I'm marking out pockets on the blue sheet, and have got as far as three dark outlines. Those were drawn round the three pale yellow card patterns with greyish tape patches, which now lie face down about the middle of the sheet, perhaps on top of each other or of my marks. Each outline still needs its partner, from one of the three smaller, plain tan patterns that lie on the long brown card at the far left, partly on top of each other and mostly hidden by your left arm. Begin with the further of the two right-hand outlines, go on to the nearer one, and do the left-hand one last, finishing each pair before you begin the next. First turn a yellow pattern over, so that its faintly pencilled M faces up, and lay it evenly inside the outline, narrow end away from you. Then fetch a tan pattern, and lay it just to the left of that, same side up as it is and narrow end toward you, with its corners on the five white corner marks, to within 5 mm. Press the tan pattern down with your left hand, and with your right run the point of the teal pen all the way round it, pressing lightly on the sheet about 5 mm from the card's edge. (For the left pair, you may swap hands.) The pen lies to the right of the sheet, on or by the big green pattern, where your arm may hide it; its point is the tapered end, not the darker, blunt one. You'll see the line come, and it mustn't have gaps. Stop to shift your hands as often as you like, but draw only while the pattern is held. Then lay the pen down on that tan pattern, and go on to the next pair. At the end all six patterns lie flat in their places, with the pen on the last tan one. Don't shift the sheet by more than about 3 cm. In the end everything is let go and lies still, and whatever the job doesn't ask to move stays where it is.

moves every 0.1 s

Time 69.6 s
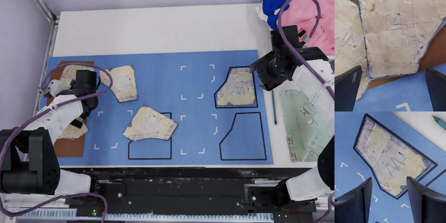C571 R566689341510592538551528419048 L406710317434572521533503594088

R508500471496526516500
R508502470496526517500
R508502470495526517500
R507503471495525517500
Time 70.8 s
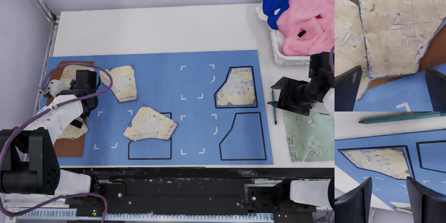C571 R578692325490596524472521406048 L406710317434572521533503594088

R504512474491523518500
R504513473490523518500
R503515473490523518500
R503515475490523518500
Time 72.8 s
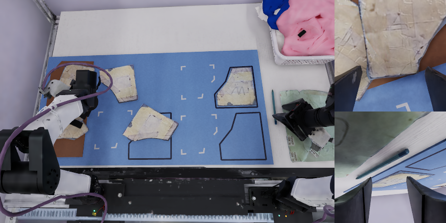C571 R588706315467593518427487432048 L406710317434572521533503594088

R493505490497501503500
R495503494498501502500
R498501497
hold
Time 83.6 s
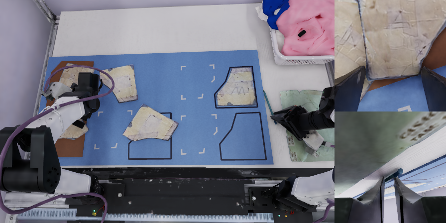C571 R585713314463592513429481432012 L406712317433571521532503595078

R501473499 L494476508509498504500
R500467499 L493469508509498505500
R500471501502498499504 L493471506508498505500
R501479503503498499500 L494476505505498504500
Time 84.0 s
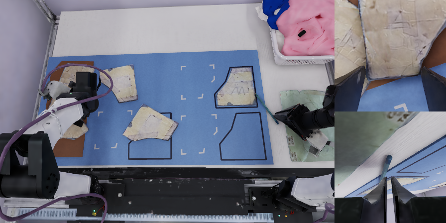C571 R585707312464593511429480433004 L406709318432569524532498595078

R501485503503499499504 L494481503503498504500
R501488504503499499504 L495484503503498504500
R502488506504499499500 L495483504503498504500
R502488507504498499504 L495483505504498504500
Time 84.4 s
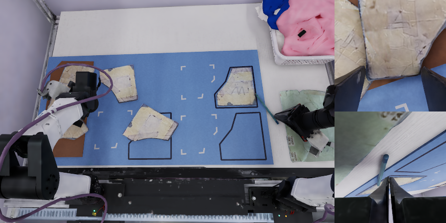C571 R585707312464593510429479433000 L405708318431568524531499595078

R502491507505498499540 L509478507503503503500
R501496506504499499540 L524475508503509502500
R500501502502499500540 L526481506501509501500
R500505502501500500511 L535488505499512500500
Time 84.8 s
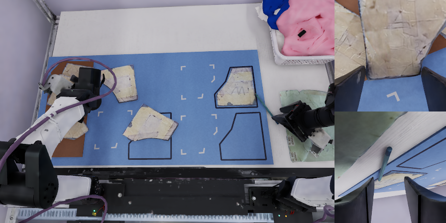C571 R586705313464593512429482432045 L410701321432566531538496593078

R500509502501500500507 L537494504497513500500
R500512502 L544496505497515500500
R499513501 L536497504498513500500
R498513499 L536499505498513500500
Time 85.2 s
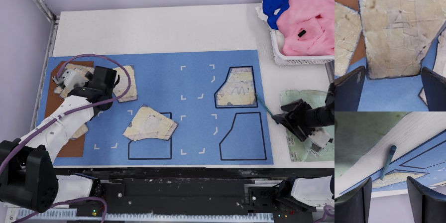C571 R586705314465593514429484432048 L421699323437566540550496586078

R498512497 L537501504497513500500
R498511497 L545500507497516500500
R498511497 L538502506497513500500
R498510497 L537506505496513501500
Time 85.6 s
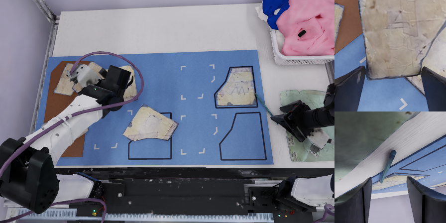C571 R586707314465593513429483432048 L432697325443566549561495579078

R499506498 L537508504495514501500
L546507505495517501500
L539507504495515501500
L539507504495516501500
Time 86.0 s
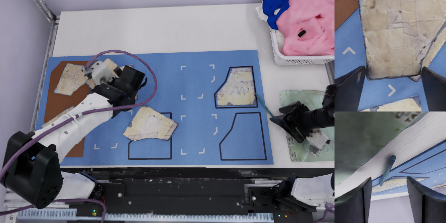C571 R586708313465593513429483432048 L442696327449566555570496571078

L540509504495516501500
L549509506495519501500
L543509505495516500500
L544510506495517500500
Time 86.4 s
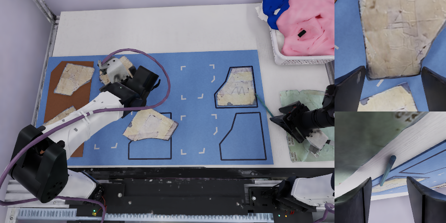C571 R586708313465593513429483432048 L451696329455566560579499561078

L545510507496517499500
L553510508496520499500
L546510506496517499500
L547511506496518499500
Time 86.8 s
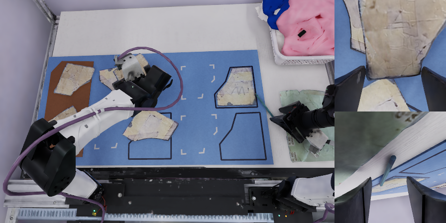C571 R586708313465593513429483432048 L461696331463567564587500550078

L548511507496518499500
L556512508496521499500
L548512505496518498500
L548513505496518498500
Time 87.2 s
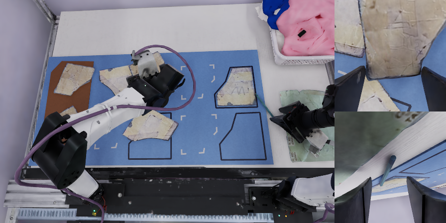C571 R586708313465593513429483432048 L472697334471568568593501538078

L548513505496519499500
L557513507496521499500
L550513504497519499500
L550516503497519498500
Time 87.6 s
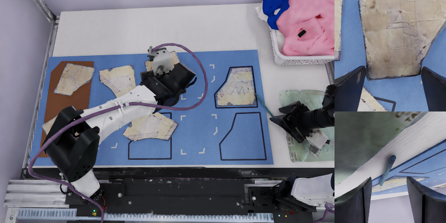C571 R586708314465593513429483432048 L483698336480569570597502525078

L547517504497518498500
L550518505497519498500
L549518504497518498500
L538515501497515498500
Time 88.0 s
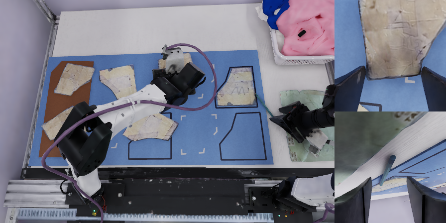C571 R586708313465593513429483432048 L492701339489570571599503513078

L532515500498513498500
L528516500498511498500
L527518500498510498500
L527519499498510498500
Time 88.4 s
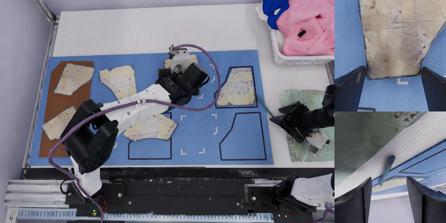C571 R586708313465593513429482432048 L495704340492570571600504508078

L526518499498509497500
L525516499498509497500
L525515499498509497500
L525515499499509497500
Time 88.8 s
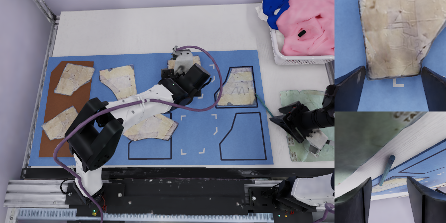C571 R586708313465593513429482432048 L497706340494571570600504505078

L524514498499508497500
L521512498499508497500
L519511497498507497500
L518509497498507497500
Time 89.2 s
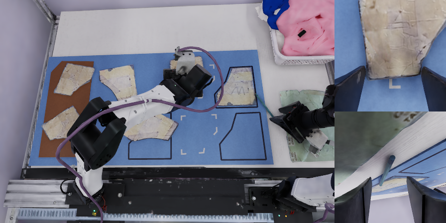C571 R586708313465593513429482432048 L499707341495571571600503503078

L517509497498506498500
L516509497498506498500
L514508497499505498500
L510506497499504499500
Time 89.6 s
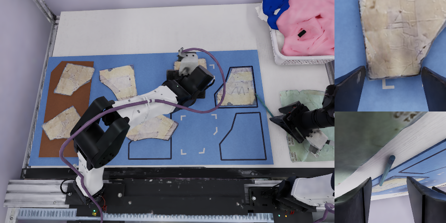C571 R586708313465593513429482432048 L502709340499572570600502499078

L505502499
hold
hold
hold
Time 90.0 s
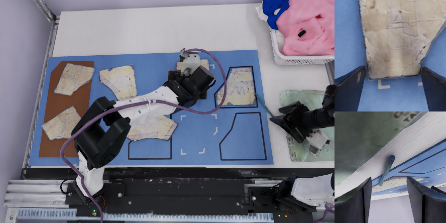C571 R586708313465593513429482432048 L503710340501572570600501497078

L498500500
L498500500
L498500500
L498500500
L498500500
L498500500
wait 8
R498502500500500500494 L499499500
R496505499501500500494 L499498500
R496507499501500500489 L499498501
R498508502502500500489 L500498502
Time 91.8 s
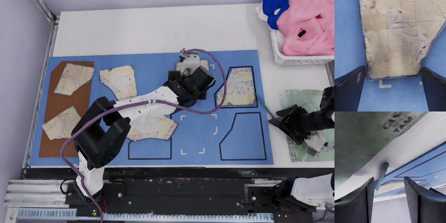C571 R584710311464592511430480432038 L503710340501572569600502497078

R501507506503501499489 L501497502
R502508508503501499490 L501497502
R502508507502501499493 L501497502
R502508506 L501498502
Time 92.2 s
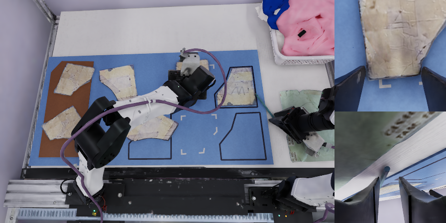C571 R584711312464593512430482431026 L503709340501572569600502497078

R502507505 L501498501
R502505504
R502504504
R502504505
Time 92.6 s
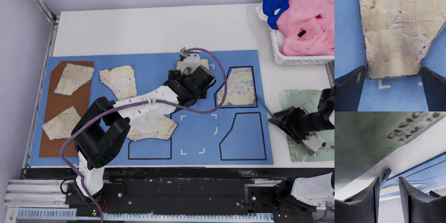C571 R584712312464593513430483431026 L503709340501572570600502497078

R502504504
R501503504
R501501503
R501501502
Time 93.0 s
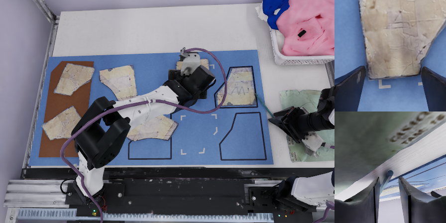C571 R584713312464593513429482432025 L503709340501572570600502497078

hold
R500501501500500500494 L503503496499501501500
R500501501500500500494 L506505493
R500500501500500500489 L508506492499502501500
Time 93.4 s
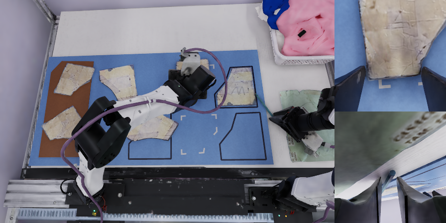C571 R585713313465593514429483432019 L503709340500572569600503497078

R500500500500500500489 L509506490499503501500
R500500499500499500490 L509506490499503501500
R499499498499499500493 L508505491
R500499498499499500494 L506505493
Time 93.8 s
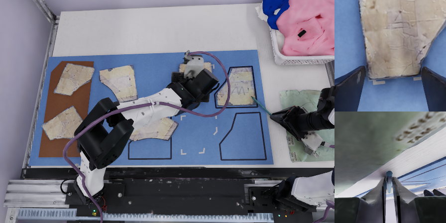C571 R585713313464592514429483432007 L505710338501572569600503494078

R500499498499499500495 L506506493499502501500
R500499498499500500495 L507505493
R500499498499500500495 L506504494
R500499498499500500495 L505503495
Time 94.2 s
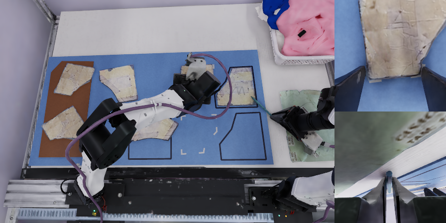C571 R584713313464592514429483432007 L506712337502573569600504493078

R500499498499500500504 L503502496
L502501498
L502501498
L502501498
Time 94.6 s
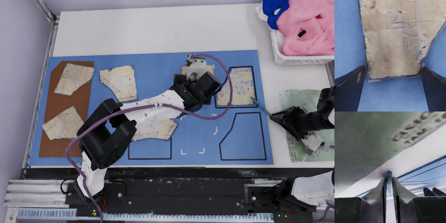C571 R584713313464592513429482432007 L507712336502573569600504493078

L501501498
L501501498
hold
R502500501
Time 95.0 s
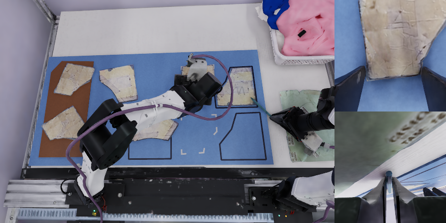C571 R584713313464592513429481432007 L507712336502573569600504493078

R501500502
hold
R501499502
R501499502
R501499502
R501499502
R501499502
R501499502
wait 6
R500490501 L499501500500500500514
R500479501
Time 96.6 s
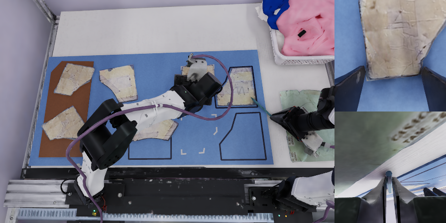C571 R584712313464592513429482432007 L507712336502573569600504493083

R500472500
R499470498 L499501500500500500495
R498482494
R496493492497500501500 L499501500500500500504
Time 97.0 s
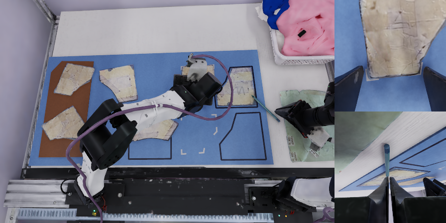C571 R585704315466593516429485431001 L507712336502573569600504493084

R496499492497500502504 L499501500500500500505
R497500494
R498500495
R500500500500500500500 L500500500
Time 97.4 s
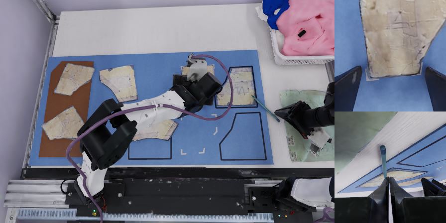C571 R585704314465593514429484432000 L507712336502573569600504493088

hold
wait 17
R500501500499497495516
R500502500498494490516
R501504501497491485527
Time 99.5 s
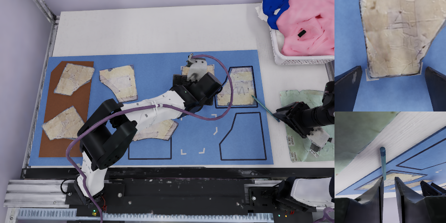C571 R584705314468594512431486429017 L507712336502573569600504493088

R502505502498490482515
R505509501498491481510
R506512500498492482500
R507514500498495486500
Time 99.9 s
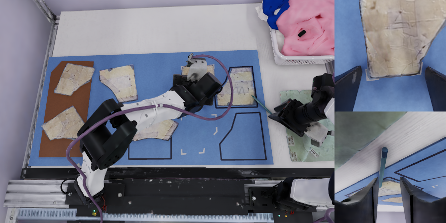C571 R583707315482598508437495422029 L507712336502573569600504493088

R507515499498498491500
R507515498498500495500
R505517496498500497500
R503520493496500498500
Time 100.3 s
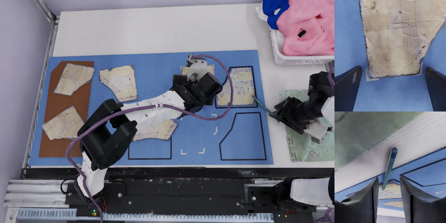C571 R584707317487599510438500421029 L507712336502573569600504493088

R501519491496500499500
R501519490495500499500
R501517490496500500500
R501517489495500499500
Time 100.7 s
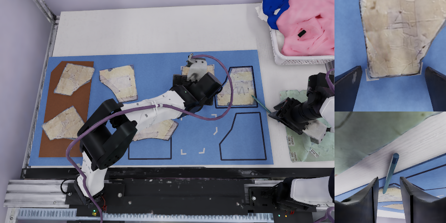C571 R584709317488599510438501421029 L507712336502573569600504493088

R501517487494500499500
R501516487494500499500
R501514488494500499500
R500514488495500500500
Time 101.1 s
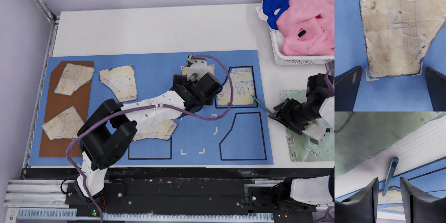C571 R584710316488599510438500421029 L507712336502573569600504493088

R500513488495500500500
R500513489495500500500
R500512489495500500500
R500511490495500500500
R501507493497500499500
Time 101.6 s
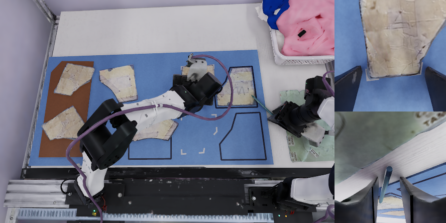C571 R584713314488599506438497421029 L507712336502573569600504493088

R501503497
R501502498
R500501498
R500501498
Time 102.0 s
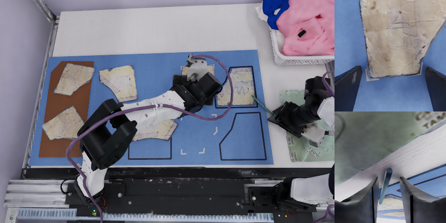C571 R584713314489599506438498421029 L507712336502573569600504493088

R500501498499500500470
R500501498499500500470
R500500498499500500482
R501498498499500500494
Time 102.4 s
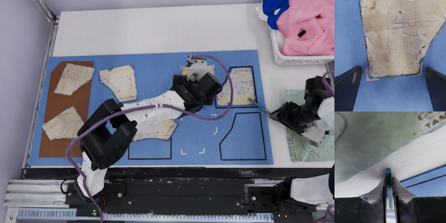C571 R584713314489599506439498421006 L507712336502573569600504493088

R500498498499500500494
R500498498499500500494
R500498498
R500498498
R500498498
R500498498
R500498498
R500499498
R500498498
R500498498
R500499499
R500499500
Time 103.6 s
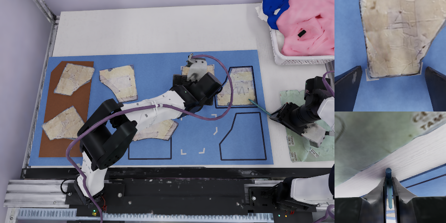C571 R584713313489599505439497421006 L507712336502573569600504493088

R500498502
R501498502
R501498503
R501498504
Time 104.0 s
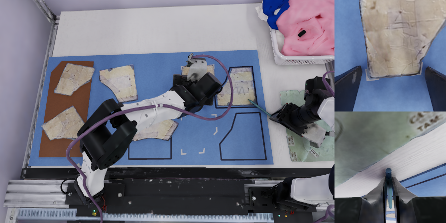C571 R584713313489599504439497421006 L507712336502573569600504493088

R501498504
R501498504
R501498504
R501498504
R500498504
R500499504
R500499503
R500499503
R500499503
R500499503
R500499502
hold
R499490504502500501494 L501492501501500498500
R498480507504500501494 L502484502502500497500
R499473506504500501494 L504473503504500495500
R498472502 L505462504506500493500
R496483495 L504464508499502491460
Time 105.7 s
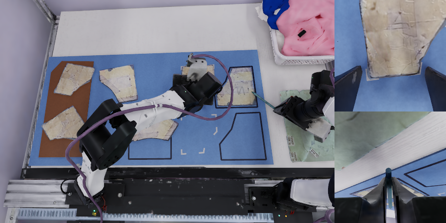C571 R586705317491599512439504421006 L507710336503572569600503493082

R495494491496500502494 L504468512492505489460
R495501490495500503494 L502480513491504491460
R495502492496500502494 L499490515493502494482
R496501494497500502494 L497499508499499499487
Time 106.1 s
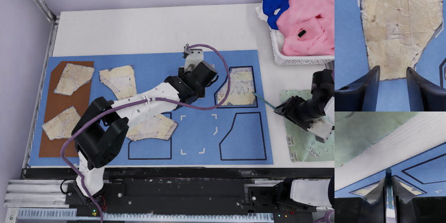C571 R585704316490599510439502421006 L508706340508575566600495493034

R496501495498500502494 L500504500504498502500
R497491503502498499494 L502504499505499502500
R498482511507496495494 L500504501504498502500
R499473521513492491494 L502502501
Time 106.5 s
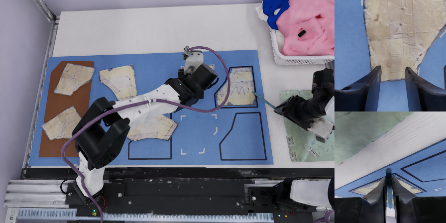C571 R585702317490599512439503421006 L507707339506574568600498494032

R499469528518489487494 L502500503
R500471530520487485494 L502500503
R501475532520486483494 L502500502
R501476535521486482494 L503499502
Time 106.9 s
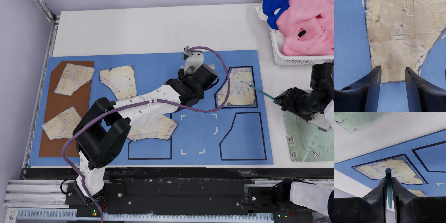C571 R582694323498596526451522416006 L507708340505573568600498495032

R501476538523485482494 L502499501
R499475540524484482494 L502499501
R499475540524484482494 L502498501
R496477539524483482494 L502498501
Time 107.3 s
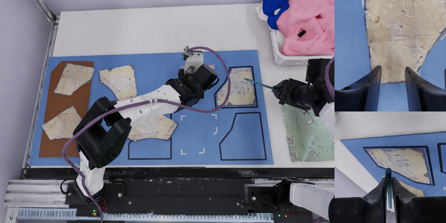C571 R579688331504590544469543415006 L507708340505573568600498495032

R494478538523482482494 L501498501
R493479537523482483494 L501498500
R492481535523481483494 L501498501
R489483534523481484494 L501498501
